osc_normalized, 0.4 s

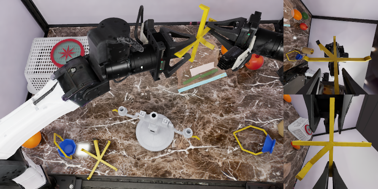R 360 -127 427, 38 93 1, 18 -8 98, 8. L 296 -66 434, 37 -91 -17, 20 -10 97, 50. Camera -6 -5 850, 41 8 -91, 4 -100 -7

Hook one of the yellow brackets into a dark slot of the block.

[0.000, 0.000, 0.000, 0.000, 0.000, -0.005, 1.00, 0.007, 0.001, -0.001, 0.000, -0.003, 0.012, -0.06]
